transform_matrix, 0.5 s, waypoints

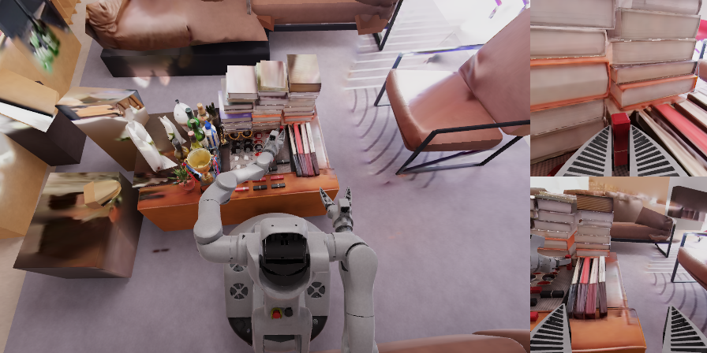R 342 -277 203, 93 -4 -36, -3 -100 4, 119. L 796 -53 62, 88 -33 -34, -35 -94 1, 19. Camera -192 44 1383, 46 0 -89, -2 -100 -1
right matrix: 0.361 -0.026 0.932 0.342 0.028 -0.999 -0.039 -0.277 0.932 0.040 -0.360 0.203; gripper: 0.119
left matrix: 0.322 -0.347 0.881 0.796 -0.107 -0.938 -0.330 -0.053 0.941 0.012 -0.339 0.062; gripper: 0.019

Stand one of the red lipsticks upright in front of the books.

left matrix: 0.324 -0.346 0.880 0.795 -0.101 -0.938 -0.332 -0.053 0.941 0.019 -0.339 0.054; gripper: 0.012
